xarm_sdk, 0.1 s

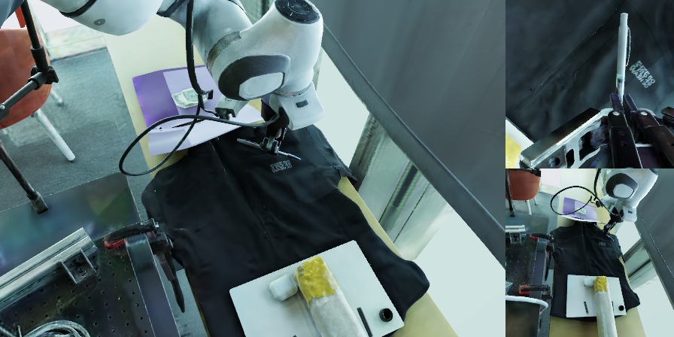R 635 193 179, -4 8 -100, 66 75 3, 8. Camera 388 -301 862, 22 55 -81, 93 -37 0
arm.set_servo_cartesian([635.3, 193.0, 179.5, 178.1, -4.6, 139.2])
arm.set_gripper_position(78)

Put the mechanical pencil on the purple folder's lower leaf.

arm.set_servo_cartesian([615.2, 222.4, 190.3, 176.3, -4.5, 145.4])
arm.set_gripper_position(0)
